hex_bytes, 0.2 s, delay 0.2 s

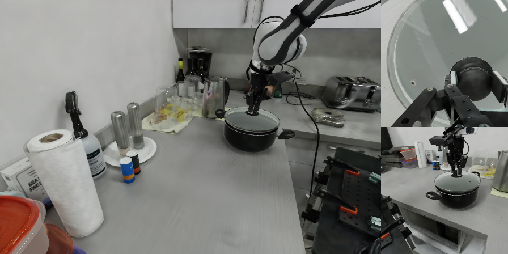R 286 325 766, 0 100 1, -75 1 -66, 45. Camera 492, 0 48 88, 100 -1 0

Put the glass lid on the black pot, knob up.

8047FB846800800800F0E
